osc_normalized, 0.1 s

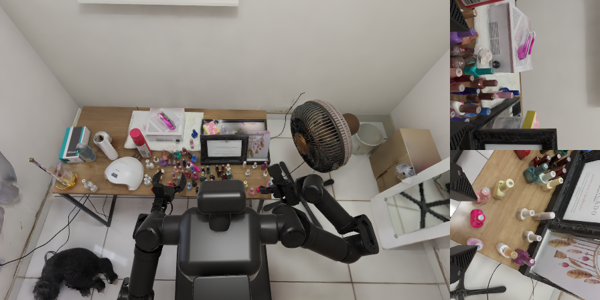R 278 -238 138, 45 22 -86, 45 -90 1, 60. L 375 244 125, 95 -12 -29, -14 -99 -3, 108. Camera -197 -9 1361, 49 -1 -87, -3 -100 0

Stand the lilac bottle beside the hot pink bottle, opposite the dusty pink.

[-0.028, 0.014, -0.001, 0.000, 0.000, 0.000, -0.87, 0.000, 0.000, 0.000, 0.000, 0.000, 0.000, -1.00]
